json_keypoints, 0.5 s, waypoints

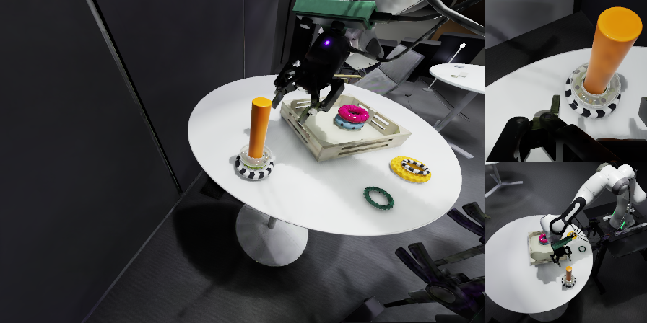R 612 260 150, -15 67 -73, 98 21 -1, 80. Camera 344 496 350, 62 -30 -72, -42 -91 1
{"arm": {"points": [630.0, 179.2, 237.0, 563.4, 249.3, 150.2, 661.4, 270.2, 149.7]}}

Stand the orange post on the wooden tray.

{"arm": {"points": [637.1, 178.3, 234.3, 573.4, 253.9, 149.9, 672.0, 270.4, 149.5]}}
